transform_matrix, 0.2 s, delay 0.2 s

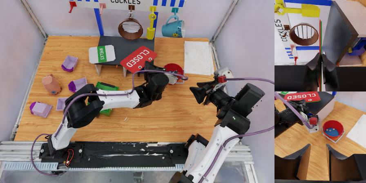R 220 -288 261, 82 53 -21, 54 -84 1, 33. L 382 -101 191, 99 -6 -12, -12 -11 -99, 5. Camera -112 -39 855, 46 -1 -89, 0 -100 2
right matrix: 0.170 0.542 0.823 0.220 0.118 -0.840 0.529 -0.288 0.978 0.007 -0.207 0.261; gripper: 0.033
left matrix: -0.051 -0.123 0.991 0.382 -0.992 -0.111 -0.065 -0.101 0.118 -0.986 -0.117 0.191; gripper: 0.005

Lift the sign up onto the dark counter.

right matrix: 0.176 0.541 0.823 0.221 0.112 -0.841 0.529 -0.290 0.978 -0.001 -0.209 0.261; gripper: 0.034
left matrix: 0.030 -0.010 0.999 0.416 -0.999 -0.011 0.030 -0.161 0.010 -1.000 -0.010 0.149; gripper: 0.000
